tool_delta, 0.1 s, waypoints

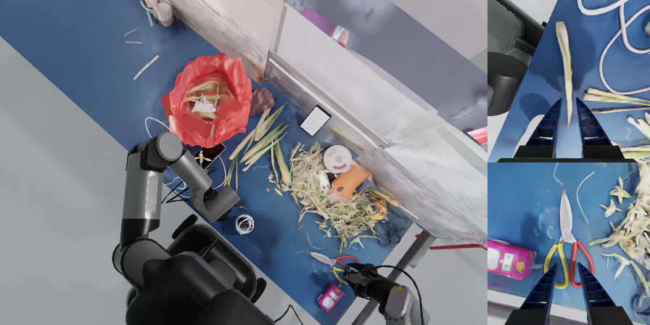R 428 1199 -267, -31 94 15, 44 0 90, 40. L -69 1200 -6, -1 100 0, 8 0 100, 27. Camera 1230, 1 99 14, 100 -1 0

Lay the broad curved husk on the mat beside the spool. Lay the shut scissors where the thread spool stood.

R507501482500500500501 L500500481500500500501
